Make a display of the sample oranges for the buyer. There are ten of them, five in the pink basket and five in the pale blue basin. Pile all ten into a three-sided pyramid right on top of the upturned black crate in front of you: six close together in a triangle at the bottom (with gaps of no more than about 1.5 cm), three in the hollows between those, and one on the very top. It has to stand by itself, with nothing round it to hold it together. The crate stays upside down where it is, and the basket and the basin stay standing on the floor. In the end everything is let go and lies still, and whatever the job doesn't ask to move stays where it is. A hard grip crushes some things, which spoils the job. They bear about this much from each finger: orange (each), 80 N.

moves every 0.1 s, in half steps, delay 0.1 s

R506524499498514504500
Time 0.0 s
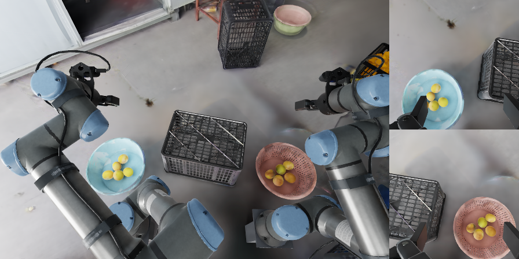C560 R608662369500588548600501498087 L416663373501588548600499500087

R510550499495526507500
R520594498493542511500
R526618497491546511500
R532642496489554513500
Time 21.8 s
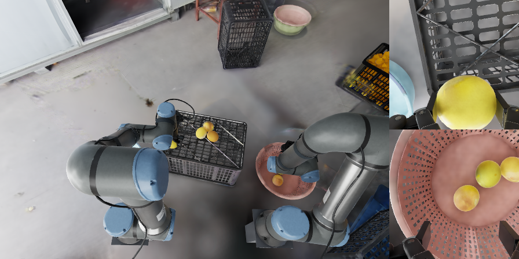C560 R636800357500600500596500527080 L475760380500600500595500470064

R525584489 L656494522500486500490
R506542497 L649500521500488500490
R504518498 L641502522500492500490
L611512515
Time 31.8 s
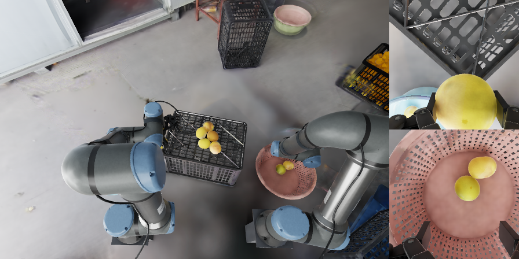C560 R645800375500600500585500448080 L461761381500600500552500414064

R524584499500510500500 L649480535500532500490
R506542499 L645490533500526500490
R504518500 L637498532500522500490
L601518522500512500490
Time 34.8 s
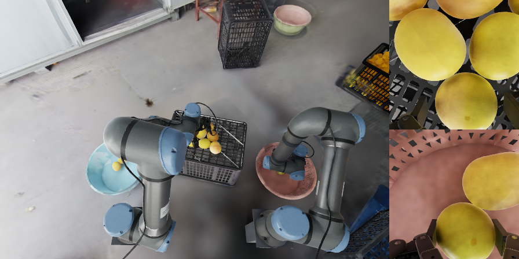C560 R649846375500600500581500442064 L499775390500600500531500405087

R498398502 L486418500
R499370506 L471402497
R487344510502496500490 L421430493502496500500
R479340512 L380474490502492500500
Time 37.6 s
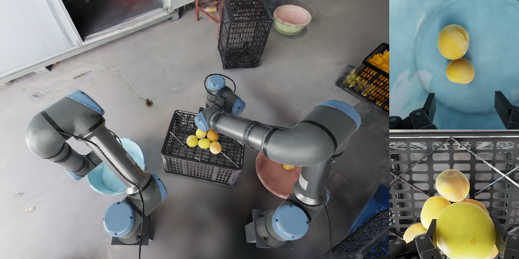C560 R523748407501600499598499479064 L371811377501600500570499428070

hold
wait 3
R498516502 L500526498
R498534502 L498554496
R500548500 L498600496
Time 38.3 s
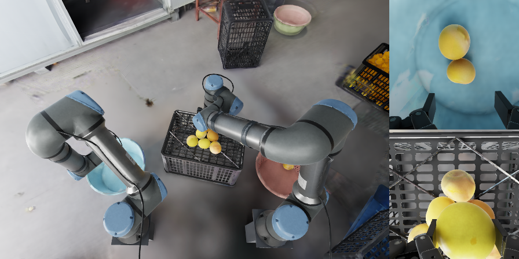C560 R522750407500600499598500479064 L371814377500600500570500428070

R500550500 L496624496
R500544500 L500628496
R500538500 L500614496
R500526500 L500582498
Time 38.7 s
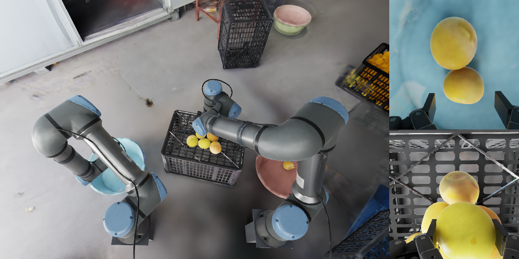C560 R522758407500600499598500479064 L371835376500600500570500428070

R500520500 L500562498
R500510500500500500524 L500528500500500500460
R500506500500500500524 L500514500500500500460
R500502500500500500524 L498500500500500500460
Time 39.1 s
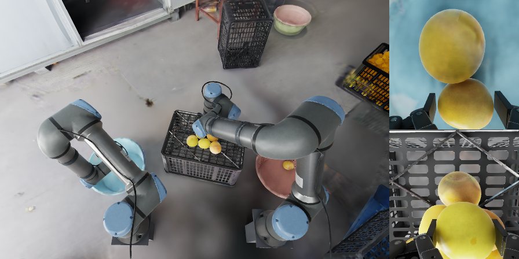C560 R522761407500600499598500479067 L371845376500600500570500428064

R500502500500500500517 L498500500500500500460
L500500498500500500460
L500500498500500500460
L500500498500500500460
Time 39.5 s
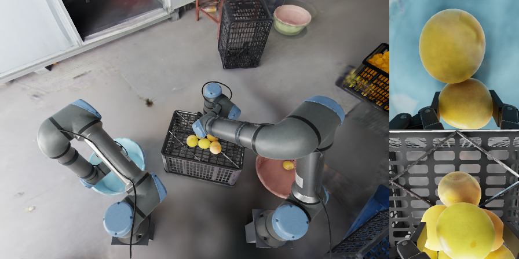C560 R522761407500600500598500479087 L371845376500600500570500428057

R500476500 L500476500
R500452500 L500452500
R516416498 L500408500
R534402496 L502384502
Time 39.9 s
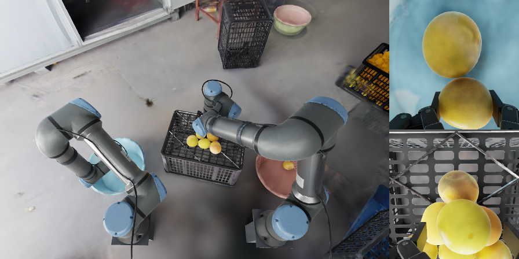C560 R522758407501600499598499479087 L371841376500600500570499428056

R583440488502486502500 L514360502500498502490
R620490480502474502500 L527356505500496502490
R646536475500458500500 L551358508500492500490
R642540475500452500500 L566366510500490500490
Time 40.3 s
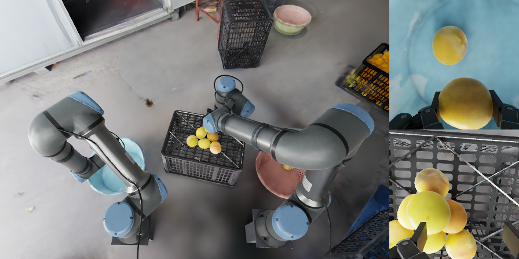C560 R538749404500600500599500490087 L374815376500600500571500430056

R640550476500442500490 L590380512500488500490
R640550476502438502490 L598386513500488502490
R638554476500432500491 L613400515500486500490
R638556476500428500500 L619406516500486500490
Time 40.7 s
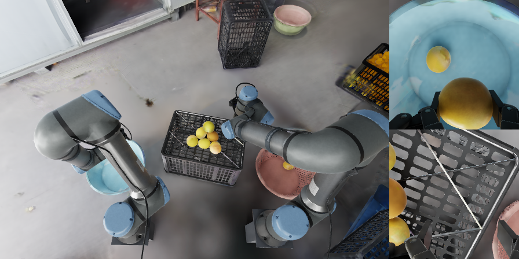C560 R563758400500600500597500526077 L390793379500600499576500435056

R638558476500424500500 L629420515500484500490
R640562476500424500500 L631426517502484500490
R638560476500422500500 L635436516500484500490
R636562476500420500500 L639440518500484500490
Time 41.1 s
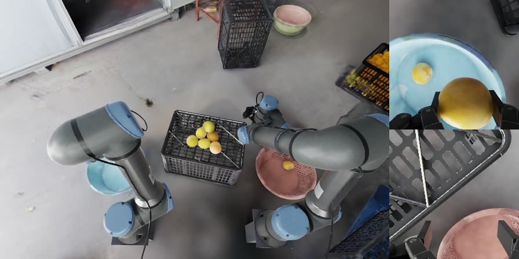C560 R586768396500600500578500563077 L410780381500600500581500442056

R638562476500420500500 L641444518500484500490
R638562474500422500500 L641446518502484500490
R638562474500424500500 L641448518500484500490
R636564474500426500500 L643448520500484500490
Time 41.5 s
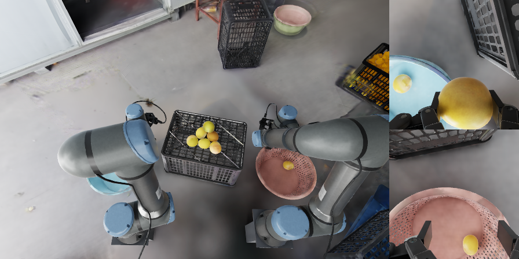C560 R614780391500600500532500595077 L438769385500600500588500452056

R634566476500430500500 L641450520500484500490
R634568476500434500500 L641450518502484500490
R632570478500440500500 L641452518500486500490
R632574477500444500500 L643450518500486500490
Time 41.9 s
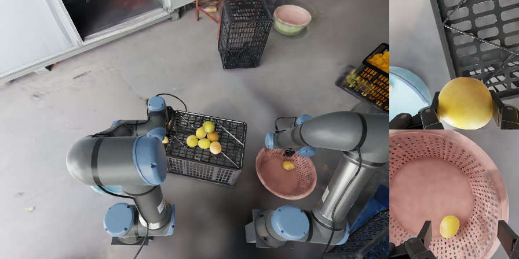C560 R635791387500600500493500600077 L461761388500600500592500460056

R620578480500454500500 L643454518500488500490
R612582479500460500500 L645456517500488500490
R577572487500478500500 L639464516500492500490
R553564490500490500500 L633466517500492500490
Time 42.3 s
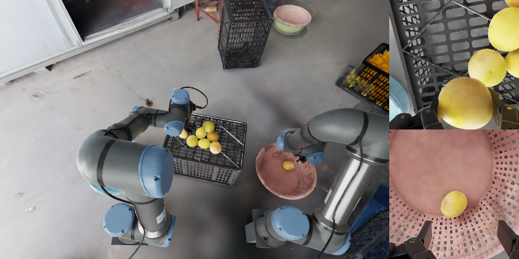C560 R659807382500600500461500592077 L490751391500600500595500468056

R520536498 L602486510
R510516499 L580498509
L539506504
L518502502
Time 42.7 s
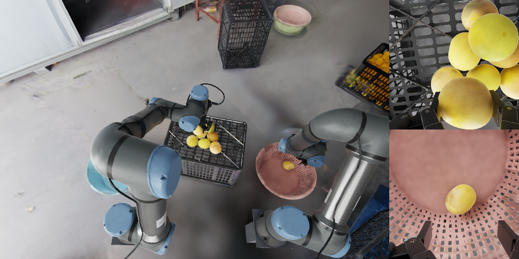C560 R664813381500600500459500591077 L507749393500600500596500471056

hold
hold
R502526502 L498518498
R502554502 L496536498
R502602500 L496550498
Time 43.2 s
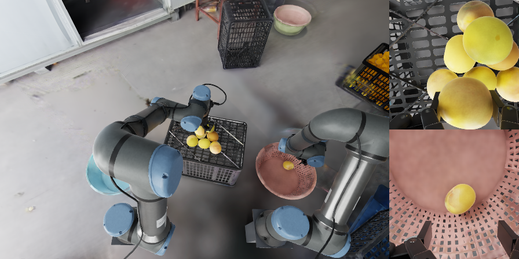C560 R664815382500600500459500591077 L509750394500600500596500471056

R500626498 L498552500
R500632498 L500546500
R500616498 L502540502
R500586498 L502526502
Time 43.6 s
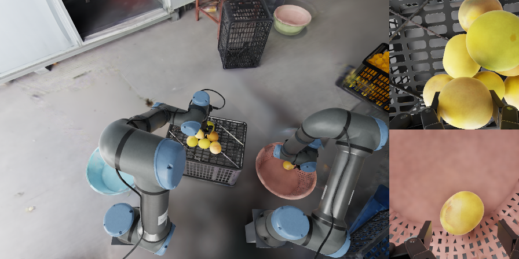C560 R664836382500600500459500591077 L509759394500600500596500471056

R500564498 L502520500
R500532498500500500460 L502510498500500502531
R500516498500500500460 L502506498500500502531
R500502496500500500460 L500504500500500500531
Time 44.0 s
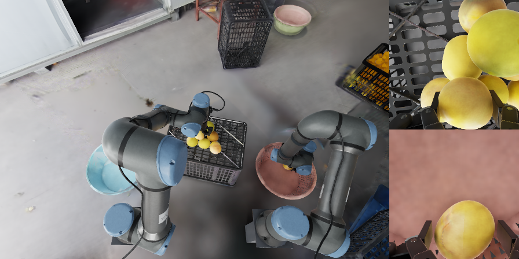C560 R664846382500600500459500591070 L509762394500600500596500471060

R498502496498500500460 L500502500500500500524
R498502496498500500460 L500502500500500500512
R500502496498500500460
R500502498500500500460
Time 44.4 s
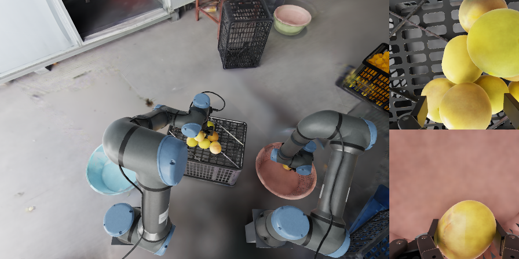C560 R664846382500600500458500591061 L509762394500600500596500471087

hold
hold
hold
hold
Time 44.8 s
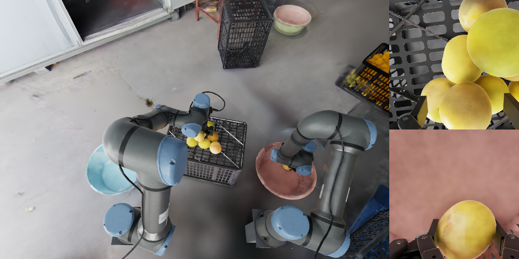C560 R664847382500600500458500591061 L509762394500600500596500471087

R500476498 L500474500
R500452498 L500450500
R498406502 L484416500
R499380506 L466404500
R487356508502506500490 L413440498
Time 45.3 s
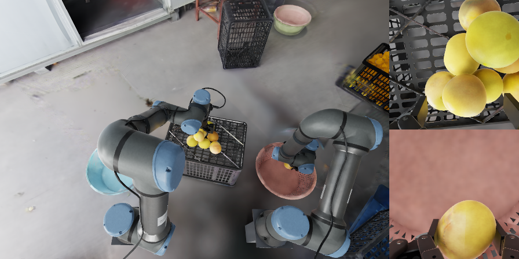C560 R664840381500600499458501591061 L509756393499600500596500471087

R473354507502510500490 L377486494502498500500
R449356508502518500490 L350530491504498500500
R434362508500522500490 L352536491506496499500
R414374508500526500490 L354546493506496499489
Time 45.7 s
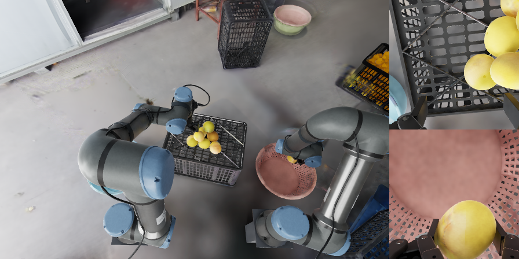C560 R658811381500600499466500594061 L486751392500600501596501472087

R402382509502528500490 L356548491504496500489
R386396507502532500490 L356552493504496500489
R380402508502534500490 L356552491506496499500
R372414509502536500490 L356554493506496499500
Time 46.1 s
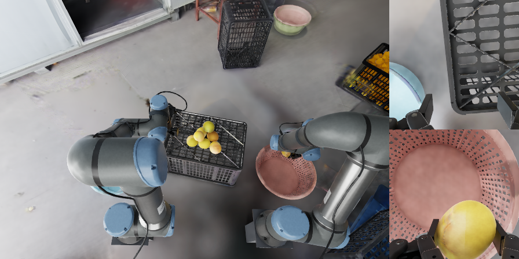C560 R640791382500600499484501599061 L460760390500600504597501474076

R370420509502536500490 L358556490506496501500
R364430508500538500490 L358558490506496501500
R362434508500538500490 L360558490506496501500
R358440509502540500490 L360562490506496499500
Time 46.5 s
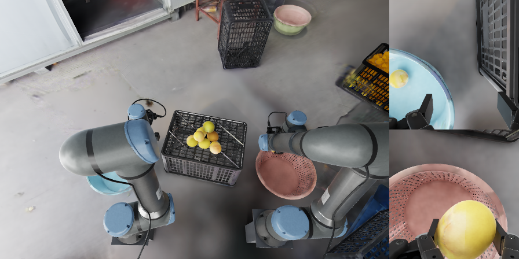C560 R619779383500600499504501600061 L437769389499600507597502476076

R358442509502540500490 L360564490504496500500
R358444507502538500490 L362568490504496500500
R356444509500538500490 L364570490504496500500
R356444509502536500490 L370578491506496499500
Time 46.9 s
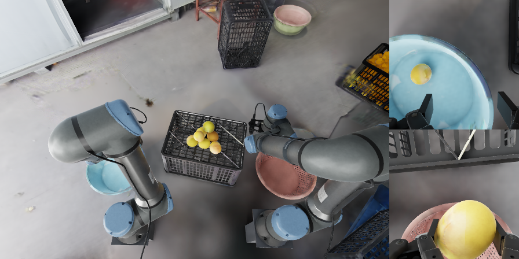C560 R590767384500600499532501595061 L409782387500599510598503479076

R356444509502536500490 L372584491506496499500
R356446507502532502490 L386592493
R354446509502532502490 L401596493502498502500
R354448507500528502490 L437586497
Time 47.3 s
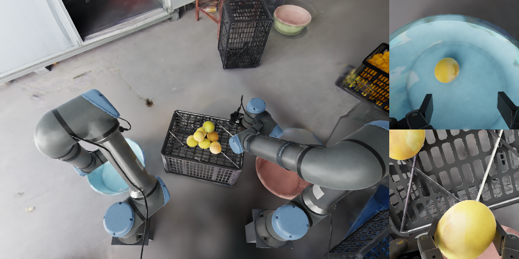C560 R568759385501600500550500587061 L389796386500599513598503481076

R354448507500526500490 L464574498
R360456506500522500490 L488540499
R366464506502518500490 L494518499
R396482504502510500490
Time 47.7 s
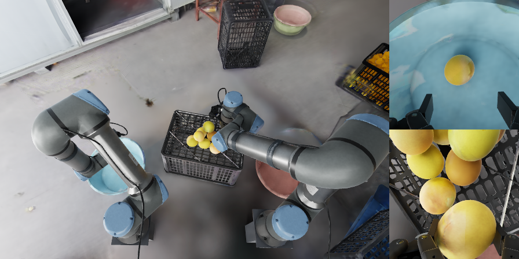C560 R538750386500600500565500576061 L381810385499599513598503481076

R420494505
R460502503
R480498502
hold
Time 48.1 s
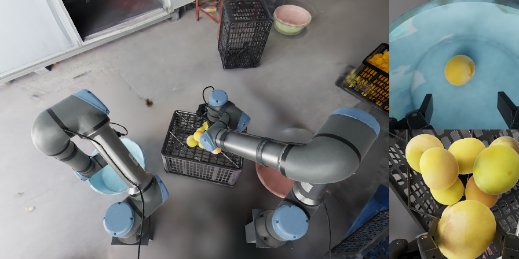C560 R526749387501600500567500574061 L380810385499599513598503481076

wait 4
R500516500 L498526504
R502534498 L497554508
R504550498 L498600514
R502552498 L498624518
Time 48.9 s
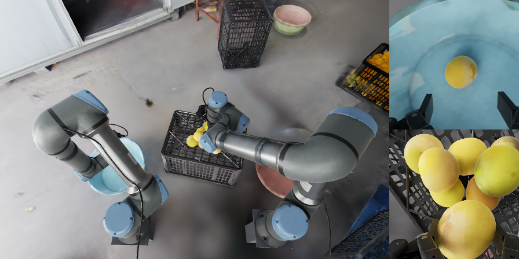C560 R525752387500600500567499574061 L380816386499599514598504481076

R500546500 L500628518
R500540500 L500614516
R500528500 L501582512
R500522500 L501562508
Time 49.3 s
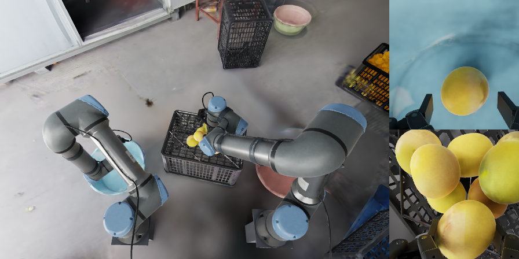C560 R525759387500600500567499574061 L380837389499599514598503481076

R500512500498500500527 L500528504500500500460
R500508500498500500527 L500514502500500500460
R500504500500500500527 L500500502500500500460
R502504500500500500520 L500500502500500500460
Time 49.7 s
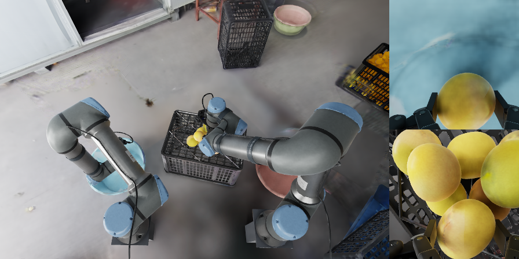C560 R525761387500600500567500574074 L380843390499599514598503481064

R502504500500500500506 L500500502500500500460
L500500500500500500460
L500500500500500500460
hold
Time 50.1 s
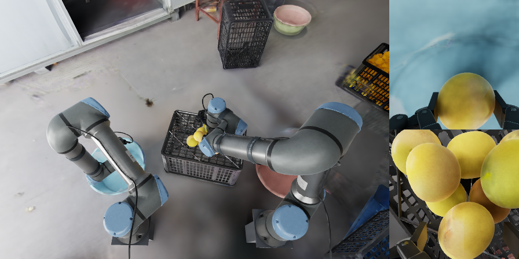C560 R525762387500600500567500574087 L380843390499599514598504481062

hold
R500476500 L500476498
R500452500 L502450496
R506406499 L501404492
R514384498 L503378490
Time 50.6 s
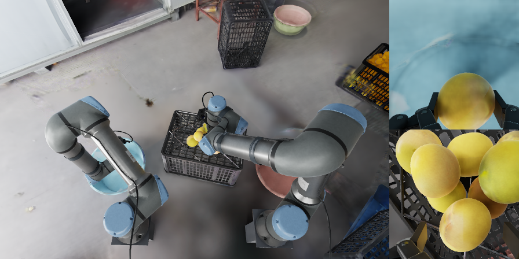C560 R526757387500600500567500574087 L380837389499599513598503481062

R557382491 L515354490
R593400483 L529350491
R630430475 L554354494
R638450474 L568360494
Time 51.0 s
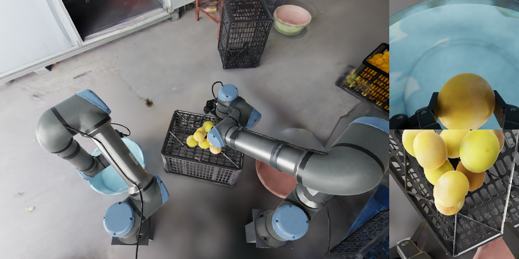C560 R537737385500600500567500574087 L384812387499599514598503481062

R646474473 L587372500
R648480473 L597376501
R648488471 L611390503
R648488471 L617398504
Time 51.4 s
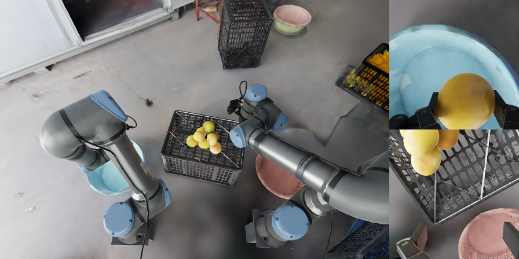C560 R563732380500600500567500574087 L400789387499599514598503481062

R648490471 L625408505
R650490472 L630414507
R642490473 L634420507
R636490474 L636426510
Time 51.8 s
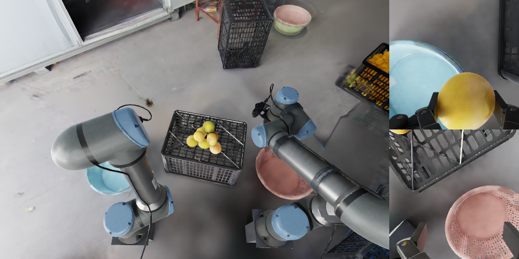C560 R590730375500600500567500574087 L423772388499599513598503481062

R606492480 L638430510500502500490
R583494484 L640432512
R539498491 L640432510
R516498496 L640432512
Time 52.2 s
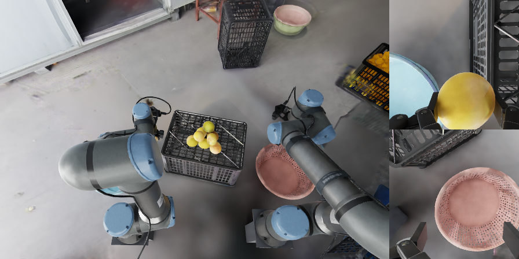C560 R609729372500600500567500574087 L448760390499599513598503481062

L640434512
L640436512
L642436512
L642438510
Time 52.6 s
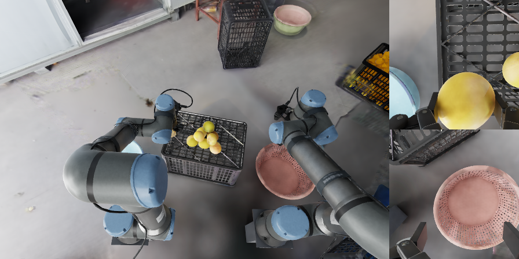C560 R610729371500600500567500574087 L474748392499599513598503481062

L642442510
L644446509500502500490
L642456512
L638466510
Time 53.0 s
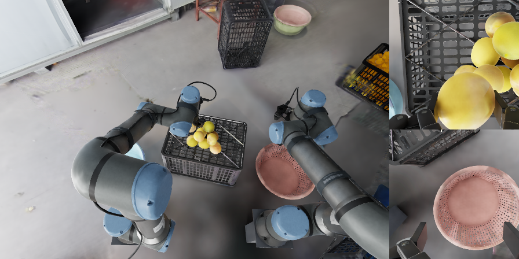C560 R610729371500600500567500574087 L500737394499599513598503480062

L606494508
L573516506
L532520502
L514506502
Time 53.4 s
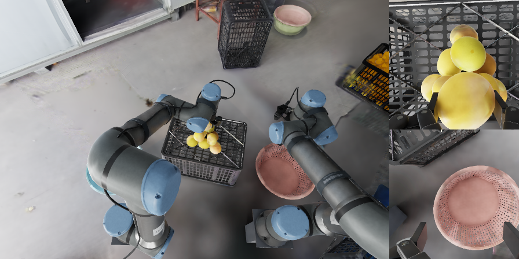C560 R610729371500600500567500574087 L518736395499599513598503480062

hold
hold
L500516502
L500534502
L500550500
